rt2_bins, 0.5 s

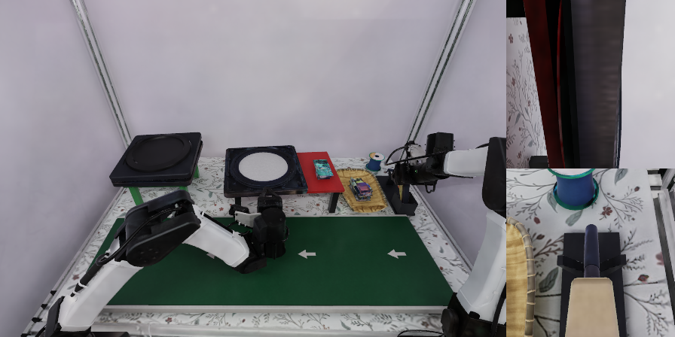R 496 -492 97, 70 -2 -72, -3 -100 0, 64. L 364 -20 136, 100 7 1, -1 -2 100, 41. Camera -200 -4 667, 80 3 -60, 2 -100 -2

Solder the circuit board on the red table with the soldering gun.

0 129 127 129 127 127 127 187 128 128 128 128 128 128 133
